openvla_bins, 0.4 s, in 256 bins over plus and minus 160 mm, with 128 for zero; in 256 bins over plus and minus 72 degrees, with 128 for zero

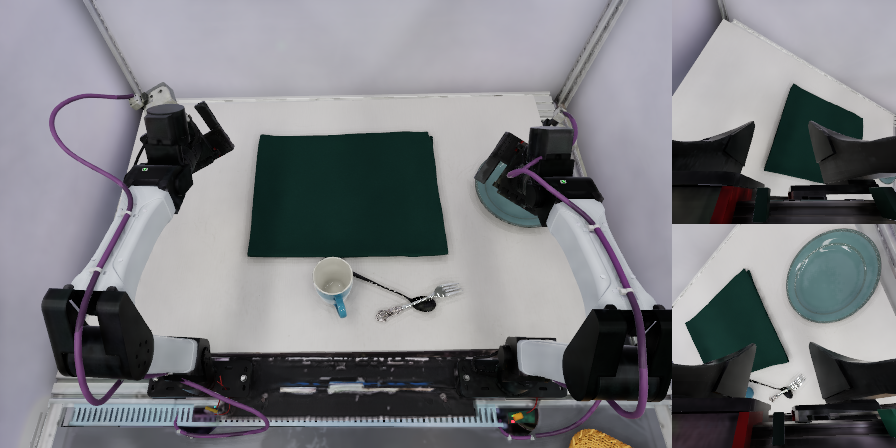R 328 -81 912, 7 -28 96, 86 50 9, 87. L -264 -156 918, -9 -49 87, 88 -44 -16, 87. Camera 957, -3 -48 -87

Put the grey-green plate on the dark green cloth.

157 164 164 136 116 172 194 128 128 128 128 128 128 255
